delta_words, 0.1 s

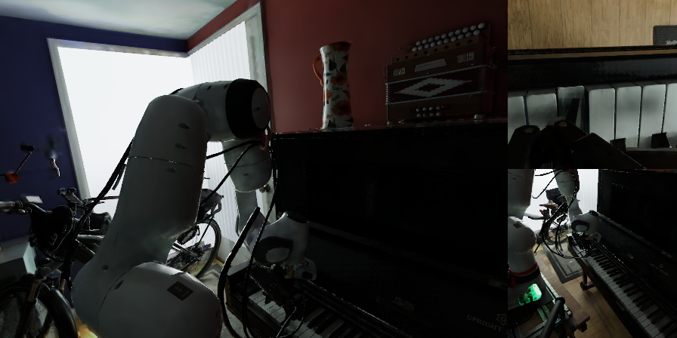R 13 596 705, -23 97 11, -57 -23 79, 88. Camera 597, -2 17 99, 99 10 0

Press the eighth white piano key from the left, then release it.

R right 1 down 3 away 1 tipaway 0
